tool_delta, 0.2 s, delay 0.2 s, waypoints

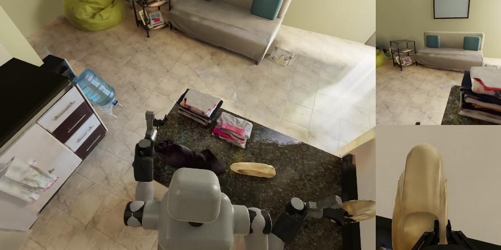R 784 972 115, 98 -3 -22, -22 -13 -97, 9. L -157 961 682, 16 26 95, 99 -1 -16, 70. Camera 1135, 2 84 54, 100 -2 0

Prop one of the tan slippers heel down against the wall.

R481509487491495508491
